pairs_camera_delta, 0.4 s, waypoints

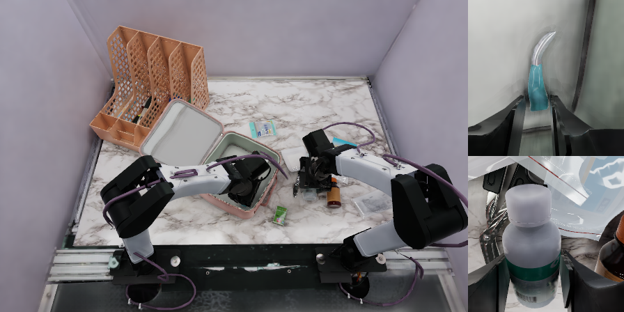R 257 106 896, 3 28 96, 100 8 -5, 44. L 38 146 872, 28 27 92, 87 34 -36, 27. Camera 854, 0 -49 -87

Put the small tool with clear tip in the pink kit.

R: position x=+0 y=+0 z=+0 rotation rx=-0.1 ry=+0.0 rz=+0.0 grip=-44 | L: position x=+4 y=-3 z=-2 rotation rx=-0.4 ry=+1.7 rz=+0.0 grip=-1
